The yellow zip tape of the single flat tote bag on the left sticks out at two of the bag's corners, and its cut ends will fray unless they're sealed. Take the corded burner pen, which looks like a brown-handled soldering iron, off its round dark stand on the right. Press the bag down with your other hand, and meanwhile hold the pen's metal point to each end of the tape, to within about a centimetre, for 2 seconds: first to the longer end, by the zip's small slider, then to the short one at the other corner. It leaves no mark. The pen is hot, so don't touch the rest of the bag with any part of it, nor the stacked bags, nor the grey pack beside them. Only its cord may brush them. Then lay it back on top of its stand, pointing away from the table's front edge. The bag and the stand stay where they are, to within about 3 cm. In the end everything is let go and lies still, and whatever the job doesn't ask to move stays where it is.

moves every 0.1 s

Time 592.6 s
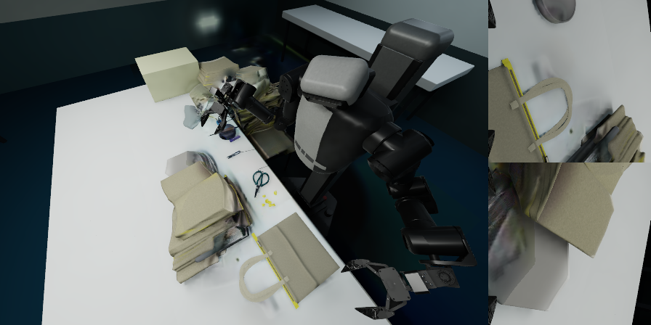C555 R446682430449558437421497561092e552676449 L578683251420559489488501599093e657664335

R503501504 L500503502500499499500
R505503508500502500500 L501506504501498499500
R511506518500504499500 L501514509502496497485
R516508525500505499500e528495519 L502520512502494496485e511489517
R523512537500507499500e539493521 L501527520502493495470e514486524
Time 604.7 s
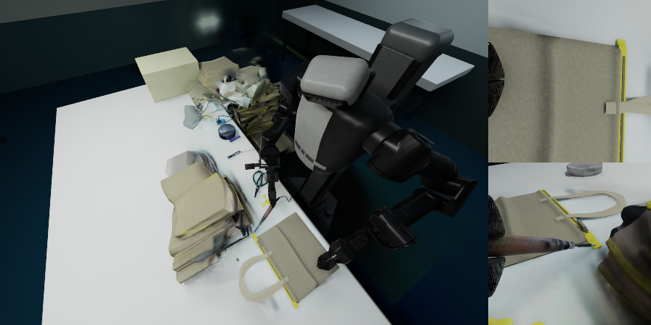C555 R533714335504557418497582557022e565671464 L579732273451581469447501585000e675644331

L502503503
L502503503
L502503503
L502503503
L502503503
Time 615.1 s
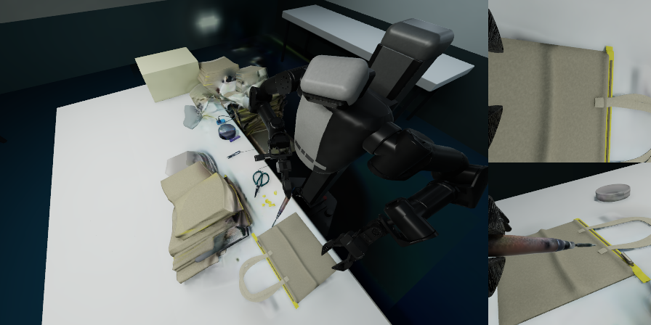C555 R548693340513553416503584554022e524651479 L584717276452582470447500585057e681634334

R484494561505502510490 L503484502499500500535
R483495561506502510490e493429542 L502485502499500501523
R480495561506502510490e489419533 L501488502500500501521e506484494
R480496561507501511490 L500491501500500500512e506485490
R479497561508501511490 L499495500500501500506
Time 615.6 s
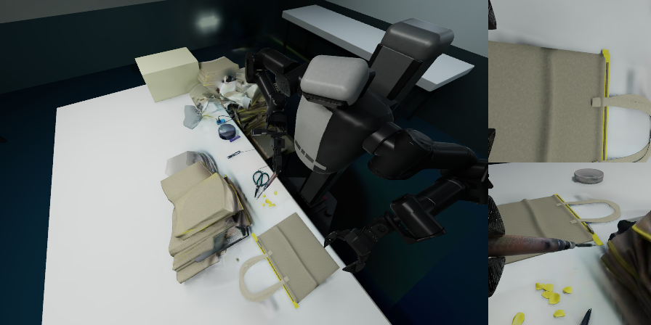C555 R537690371498562422490578562022e518613495 L586712277452582470447500585092e683628334

R481498562508501511490 L497497500
R481499563509501511490 L497498500
R482500564509501510490 L498498500
R480501562509502510490 L498498500e503491489
R478504563510502511490 L498499500e503491489
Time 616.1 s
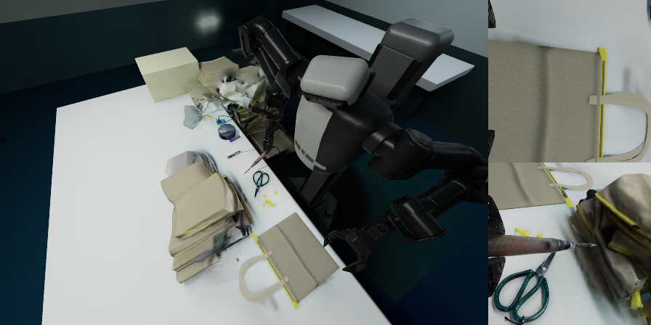C555 R525688401482569430477566572022e512577487 L585711277451582470447500585093e683626332

R474507561510502512490
R471510560510502513490
R468513556510501514490
R466514554511501515490
R464515553510501515490
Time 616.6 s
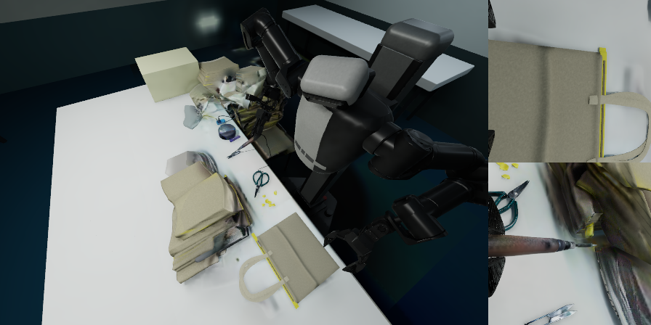C555 R509693429462574444465544583022e514572486 L585711277451582470447500585093e684626331

R465516552510502515490 Le502493493
R464516552510502516490 Le502493493
R465515550509501515490
R464516550510501515490
R465516549510501515490
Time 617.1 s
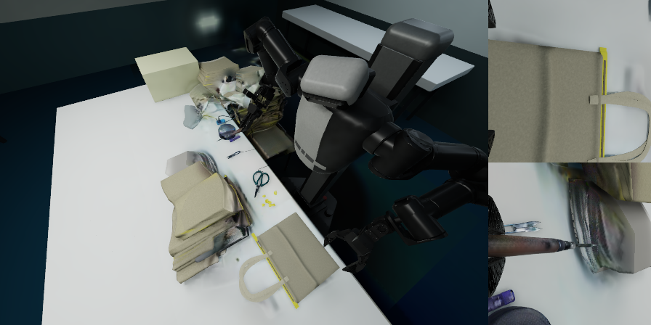C555 R491701456441569459460518590022e518582493 L585711277451582470447500585093e684624329

R468517544508501513490
R470519541507501511490
R473520534505500509490 Le501494494
R477521530504500507490 Le502493493
R482519522503500504490
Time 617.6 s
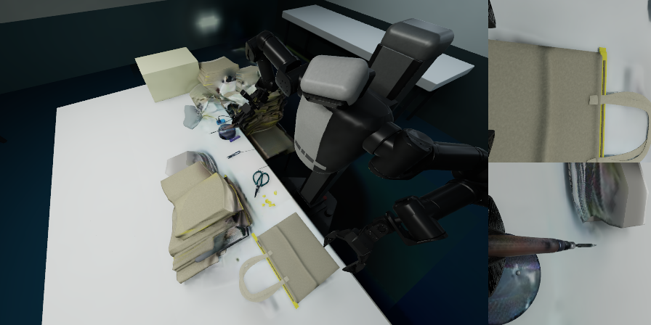C555 R478711474430563467460503591022e520595497 L585711277451582470447500585093e684623328

R486516516502500503490
R489510510
R493507506
R495503502
R498501500
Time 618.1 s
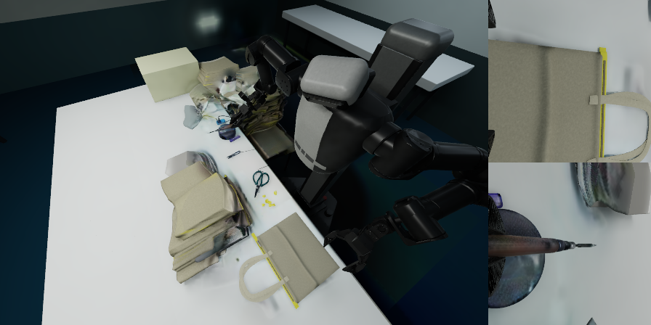C555 R475715478429562468460501592022e521600498 L585711277451582470447500585093e685622328

R498500499
hold
hold
hold
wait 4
R501503500
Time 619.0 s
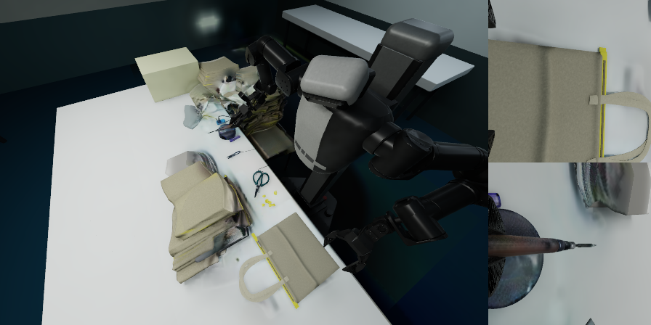C555 R474715478428562468459501591022e521601498 L585711277451582470447500585093e685622328

R501506500
R501510500
R501513501
R500511501501500500490
R500508501
